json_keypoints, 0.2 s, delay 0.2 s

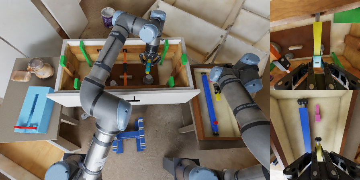R 503 -565 608, -20 -1 -98, 4 -100 0, 18. L 616 -78 707, -38 6 -92, -10 -99 -2, 28. Camera 148 6 1476, 37 -1 -93, 4 -100 2
{"right": {"points": [526.8, -564.5, 725.2, 502.5, -546.3, 607.6, 503.9, -584.6, 607.6]}, "left": {"points": [661.8, -84.8, 817.3, 613.7, -102.0, 706.1, 618.6, -54.3, 707.0]}}

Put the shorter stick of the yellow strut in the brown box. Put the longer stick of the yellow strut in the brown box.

{"right": {"points": [525.0, -565.0, 706.9, 501.0, -555.7, 589.2, 501.7, -575.9, 589.2]}, "left": {"points": [662.2, -85.7, 815.3, 615.5, -89.1, 704.4, 617.6, -69.0, 704.7]}}
